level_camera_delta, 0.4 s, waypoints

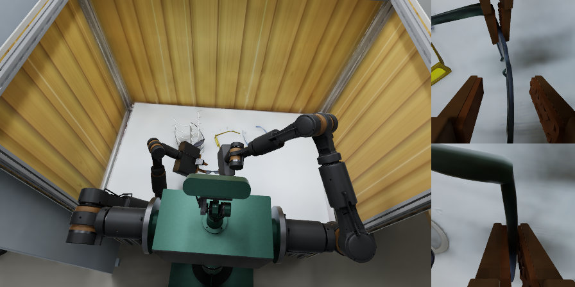R 43 1077 514, -20 97 10, 9 12 -99, 4. L -32 1050 516, 72 69 -4, -18 13 -98, 29. Camera 1198, 2 85 53, 100 -2 0

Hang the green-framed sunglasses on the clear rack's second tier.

R500500500500500500498 L500529500500501500488
